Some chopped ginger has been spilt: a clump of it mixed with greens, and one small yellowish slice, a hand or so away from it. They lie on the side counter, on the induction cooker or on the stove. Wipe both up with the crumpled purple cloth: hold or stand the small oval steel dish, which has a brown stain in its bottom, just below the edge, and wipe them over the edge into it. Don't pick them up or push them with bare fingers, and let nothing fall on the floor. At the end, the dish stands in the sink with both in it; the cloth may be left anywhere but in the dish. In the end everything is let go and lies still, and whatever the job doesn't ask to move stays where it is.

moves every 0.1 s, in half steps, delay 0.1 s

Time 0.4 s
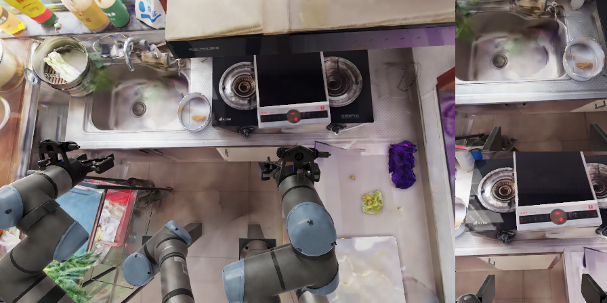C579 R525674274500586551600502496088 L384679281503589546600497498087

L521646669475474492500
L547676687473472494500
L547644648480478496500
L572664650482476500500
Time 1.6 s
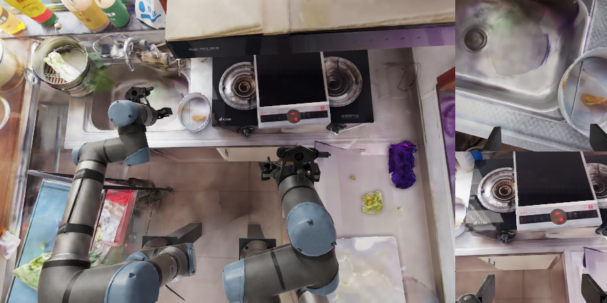C579 R525674274500586551600502496088 L410736328495597526596497527087

L579600529498488504500
L556570519500492504500
L535542511
L519522506
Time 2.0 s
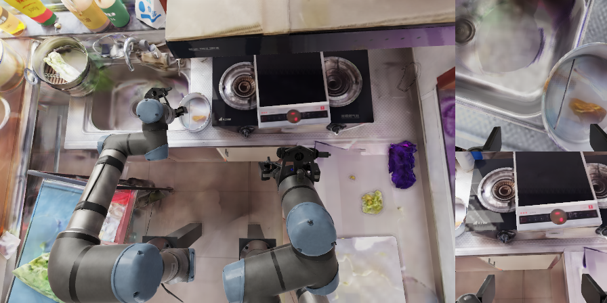C579 R525674274500586551600502496088 L420748332492597524595500532087

L508512503
L504506502
hold
hold
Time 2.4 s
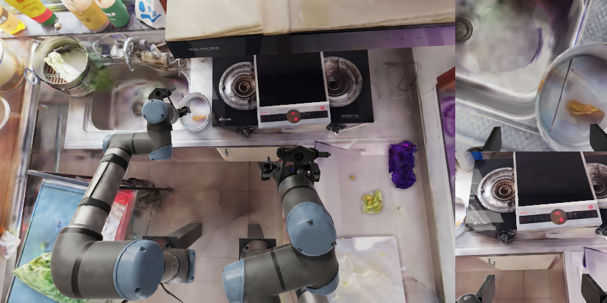C579 R525674274500586551600502496088 L421750332491597525595500533087

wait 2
R504502504
R513506515498500498500
R531512533496502496500
R555522553492502495500
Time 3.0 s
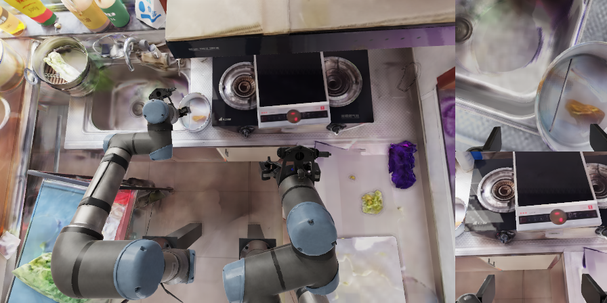C579 R525674274500586551600502496088 L421751332491597525594500533087

R585532575489504493500
R621548594485504491500
R660566604483504491500
R702588609481504494500
